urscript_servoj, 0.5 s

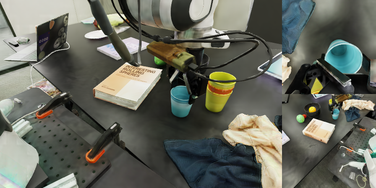R joints -30 24 11 -138 -15 161 12, 461 -135 74, 0 0 -100, 31 95 0, 78. Camera 53 -320 401, 60 53 -59, 65 -76 -2
servoj([-0.5185, 0.4190, 0.1943, -2.4166, -0.2600, 2.8085, 0.2091])
rq_move(31)

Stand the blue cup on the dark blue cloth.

servoj([-0.5192, 0.4075, 0.1931, -2.4243, -0.2637, 2.8092, 0.2132])
rq_move(145)
